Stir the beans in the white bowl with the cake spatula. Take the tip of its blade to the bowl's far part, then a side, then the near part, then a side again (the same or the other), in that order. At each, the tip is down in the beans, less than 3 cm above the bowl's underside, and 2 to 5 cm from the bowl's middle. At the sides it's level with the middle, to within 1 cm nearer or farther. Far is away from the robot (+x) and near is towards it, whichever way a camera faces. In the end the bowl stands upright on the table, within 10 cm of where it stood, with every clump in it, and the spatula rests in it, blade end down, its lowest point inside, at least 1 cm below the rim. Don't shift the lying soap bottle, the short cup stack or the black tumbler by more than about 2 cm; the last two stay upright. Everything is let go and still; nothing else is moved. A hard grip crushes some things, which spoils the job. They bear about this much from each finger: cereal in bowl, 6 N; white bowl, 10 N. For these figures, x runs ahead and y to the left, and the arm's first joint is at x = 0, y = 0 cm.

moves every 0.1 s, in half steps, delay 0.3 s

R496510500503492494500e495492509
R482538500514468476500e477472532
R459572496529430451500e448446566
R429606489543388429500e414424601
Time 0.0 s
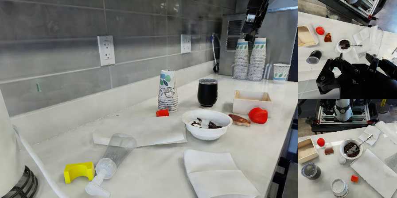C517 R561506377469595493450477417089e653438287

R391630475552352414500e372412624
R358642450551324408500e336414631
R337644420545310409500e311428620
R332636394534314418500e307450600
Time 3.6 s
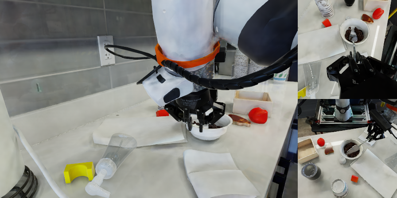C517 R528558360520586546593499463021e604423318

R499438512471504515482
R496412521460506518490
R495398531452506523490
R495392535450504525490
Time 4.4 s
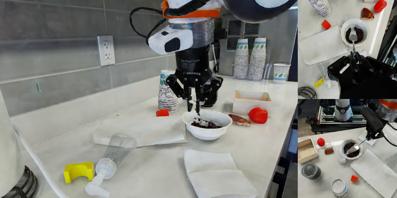C517 R528545366509597522589502455019e618422316

R491448531454498519490
R488460517463496514490
R482472504473494509490
R479480496477492506490
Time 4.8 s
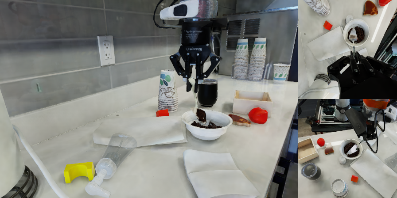C517 R528535375495600498586504449019e624422318

R479482494480492504490
R480484498480492504490
R480482502478494504490
R480484498482492504490
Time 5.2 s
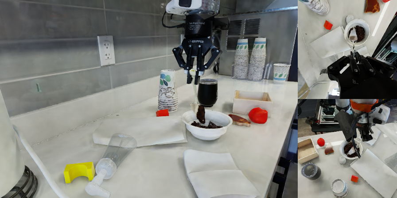C517 R529532379489599488585503448019e625422320

R479486496486492503490
R479488490488492501490
R480488486490492501490
R480488484490492501490
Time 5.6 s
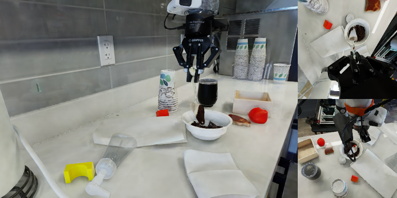C517 R529531380487598483585502447019e624422321

R480488486490492501490
R483488490492492501490
R489494495496494500490
R494498499
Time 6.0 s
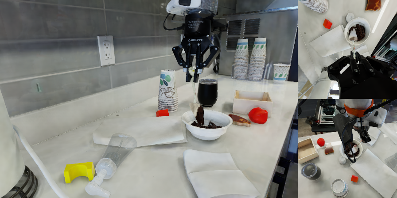C517 R528531380487597481585501448019e623422322

hold
hold
hold
hold
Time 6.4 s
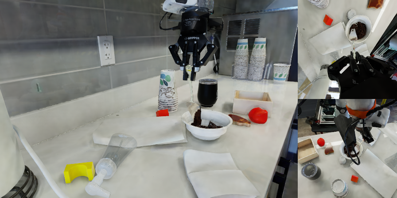C517 R526530379487597478587500450019e621422323

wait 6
R509500505
R513500509
R527500513
R540500516
R553500509
R562500502
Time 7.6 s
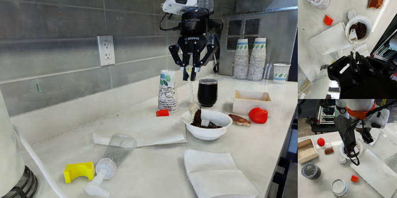C517 R527530379487597478587500450019e621422323

R565500487
R564500475
R558500462
R554500456
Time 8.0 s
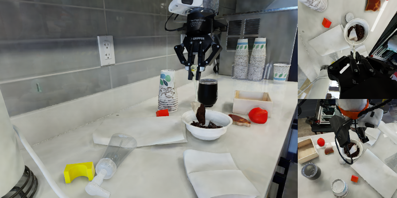C517 R531530381487596476586500450019e624422322

R543500449
R535500446
R520500444506504497490
R510500445506504497490
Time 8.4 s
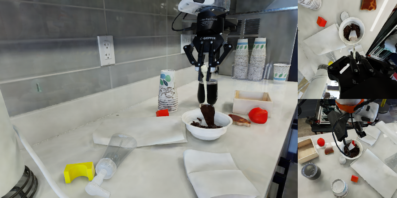C517 R537530376486596475587500451019e630423319

R495500448506504497490
R481502452506504497490
R466504461506506497490
R453506469504506498490
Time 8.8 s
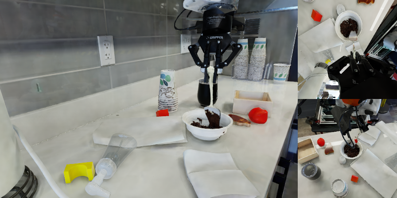C517 R538529368486596475588500452019e636424316

R444506484504506500490
R438508498504506500490
R433508517502506500490
R431508529502506498490
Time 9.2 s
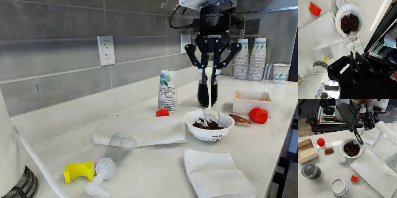C517 R535529363487596476588500452019e637425315

R438508542502506498490
R443510554504506498490
R456510563
R467510568
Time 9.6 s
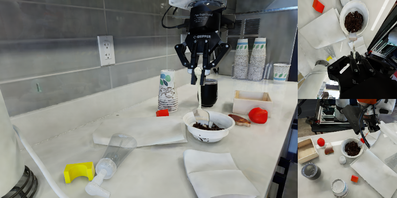C517 R528529363486596476588501452019e631423317

R483508568
R495508569
R510506563
R522506558
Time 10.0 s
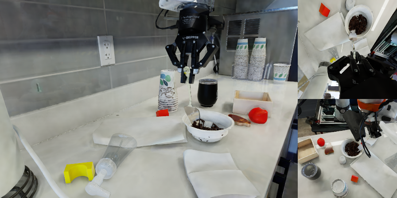C517 R523529370487596477587500450019e624422321

R535506547
R542504538
R549504525
R556502514
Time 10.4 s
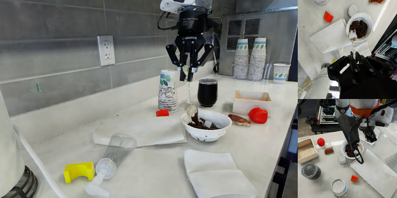C517 R524529377485596477586501449019e622422323

R556504492508496495490
R556506474511496493490
R545512449521494490490
R533516432529496485490
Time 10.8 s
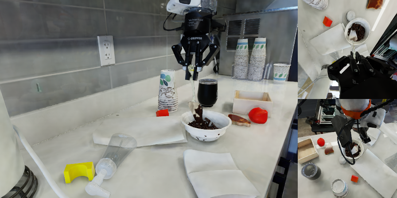C517 R529530381486596477586500449019e623422322

R515526430542496482490
R500534436550496481490
R491548449554496480490
R486556459556496480490
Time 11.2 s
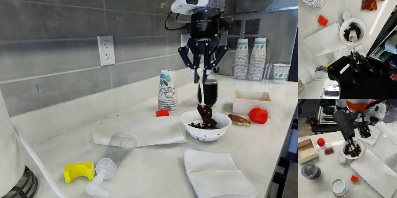C517 R534531374492598482588498453019e628423319

R485566469556496480490
R483572476556496478490
R482576484552496481490
R483574492545496483490
